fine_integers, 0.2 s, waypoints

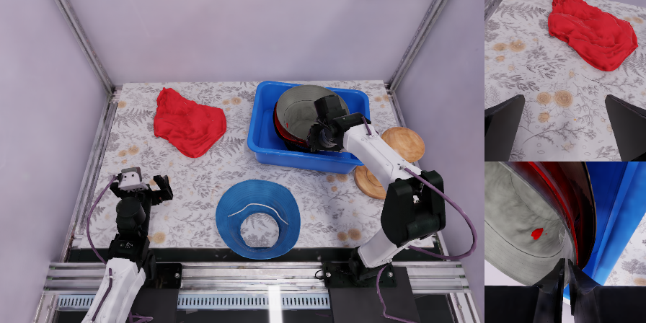R 378 -187 158, 46 -6 -89, -88 11 -46, 5. L 259 308 128, 99 7 -14, 9 -98 15, 92. Camera -186 16 976, 51 1 -86, 0 -100 -2
37832,-18748,15823,-18373,20847,-5153,470,25860,30837,12820,23253,2577,20207,9240

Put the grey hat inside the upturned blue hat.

38832,-18949,15423,-18493,21135,-4793,400,25862,30836,12828,23246,2578,20211,9240
